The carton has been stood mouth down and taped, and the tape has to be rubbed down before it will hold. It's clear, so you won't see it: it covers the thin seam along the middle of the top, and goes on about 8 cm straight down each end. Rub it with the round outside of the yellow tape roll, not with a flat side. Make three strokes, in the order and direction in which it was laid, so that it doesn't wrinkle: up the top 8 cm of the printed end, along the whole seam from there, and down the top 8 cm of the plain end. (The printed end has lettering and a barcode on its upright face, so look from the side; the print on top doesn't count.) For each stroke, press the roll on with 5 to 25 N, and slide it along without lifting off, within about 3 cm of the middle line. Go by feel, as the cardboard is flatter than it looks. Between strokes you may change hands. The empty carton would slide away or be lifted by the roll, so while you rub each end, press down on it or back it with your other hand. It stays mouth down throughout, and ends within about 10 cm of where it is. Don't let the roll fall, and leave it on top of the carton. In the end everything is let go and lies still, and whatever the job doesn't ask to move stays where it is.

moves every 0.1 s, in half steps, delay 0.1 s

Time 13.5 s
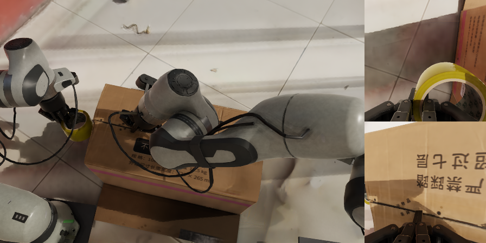C567 R461719340457590508588544481000e581613280 L400744351507597478599490486015e391595283

R507526495 L530500497
R507528493 L526502498
R509528492 L520502499
R509528492 L510500500
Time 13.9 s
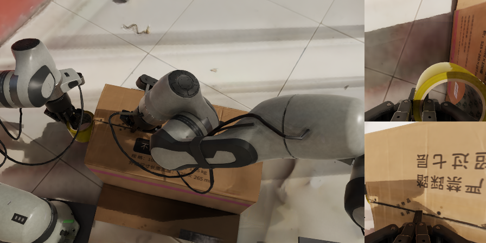C567 R461719340457590509588544481000e581613280 L405744351507597478599490486015e392595283

R509530492 L510502500
R509530492 L514502500
R509530492 L516502499
R509530492 L514500500
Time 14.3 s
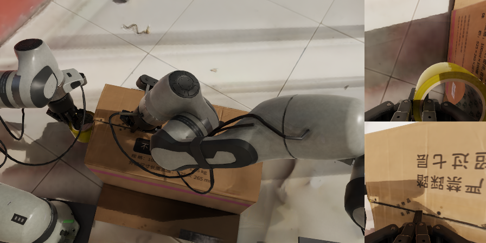C567 R461719340457590509588544481000e581612280 L407744350507597478599490486015e392595283

R509530492 L510500500
R509530492 L510500500
R509530492 L512500500
R509530492 L512500500
R509530492 L512500500
R509530492 L512502500
R509530492 L512502500
R509530492 L512502500
R509530492 L512502500
R509530492 L512502500
R509530492 L512502500
R509530492 L512502500
R509530492 L512502500
R509530492 L512502500
R509530492 L512502500
R509530492 L512502500
R509530492 L512500500
R509530492 L512500500
R509530492 L510498500
R509530492 L510496500
R509530492 L510490500
R509530492 L510486500
R509532492 L510482500
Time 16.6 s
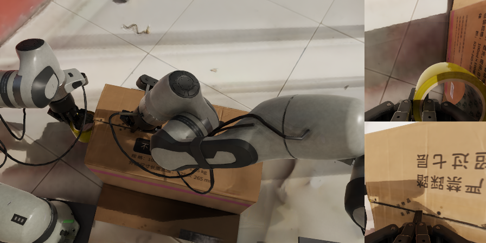C567 R461719340457590509588544481000e581612280 L407743350506597479599490486015e392595282

R509532492 L510482498
R509532492 L510482498
R509532492 L510482498
R509532492 L510482498
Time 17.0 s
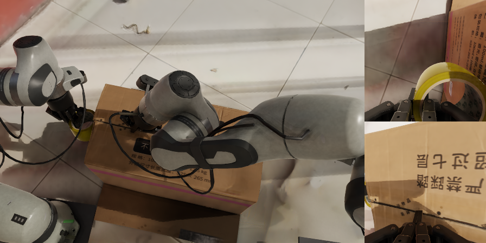C567 R461719340456590509588544481000e581612280 L407740350506597479599490486016e391594279

R509532492 L510482498
R509532492 L510480500
R509532492 L510480500
R509532492 L510480500
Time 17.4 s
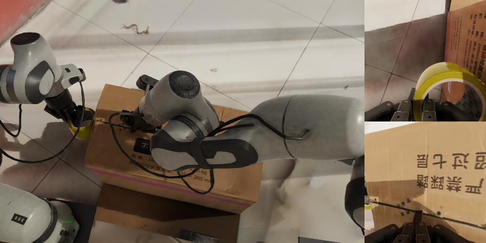C567 R461719340456590509588544481000e581612280 L407737350506597479599490486016e390594276

R509532492 L510482498
R509532492 L510482498
R509532492 L512482498
R509532492 L512482498
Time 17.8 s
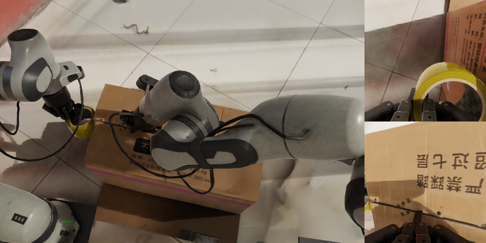C567 R461719340456590509588545481000e581612280 L407734350506598479599491486016e389594273

R509532492 L512482498
R509532492 L512480500
R509532492 L512480500
R509532492 L512480500
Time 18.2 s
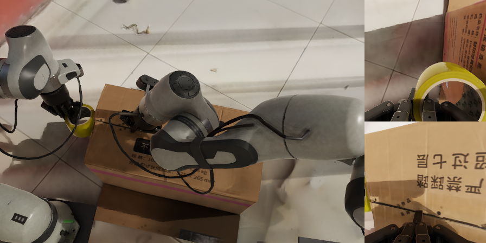C567 R461719340456590509588545481000e581612280 L407731350506598479599491486016e388594270

R509532492 L512482498
R509532492 L512480498
R509532492 L512480498
R509532492 L512480500
